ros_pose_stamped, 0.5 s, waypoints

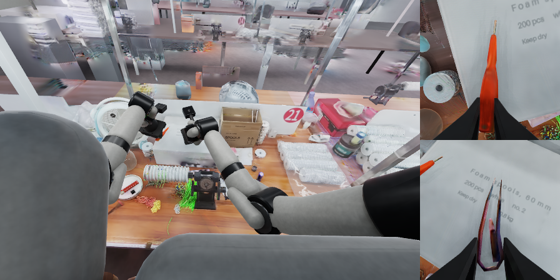R 612 129 164, 62 28 -73, 44 -90 2, 26. L 613 271 155, 35 -13 -93, -32 -95 1, 13. Base. Camera 69 61 689, 70 -2 -71, 1 -100 4
right_pose: {position: {x: 0.6123, y: 0.1292, z: 0.1636}, orientation: {x: -0.907, y: -0.212, z: -0.357, w: 0.072}}
right_gripper: {position: 0.0258}
left_pose: {position: {x: 0.6132, y: 0.2710, z: 0.1548}, orientation: {x: 0.969, y: -0.160, z: 0.185, w: 0.034}}
left_gripper: {position: 0.0135}
base: {forward: 0.0000, left: 0.0000, turn_left: 0.000}

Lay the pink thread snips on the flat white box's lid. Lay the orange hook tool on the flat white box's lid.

right_pose: {position: {x: 0.6139, y: 0.1328, z: 0.1295}, orientation: {x: -0.907, y: -0.209, z: -0.356, w: 0.076}}
right_gripper: {position: 0.0126}
left_pose: {position: {x: 0.6195, y: 0.2612, z: 0.1298}, orientation: {x: 0.969, y: -0.161, z: 0.185, w: 0.037}}
left_gripper: {position: 0.0000}
base: {forward: -0.0001, left: 0.0000, turn_left: -0.001}
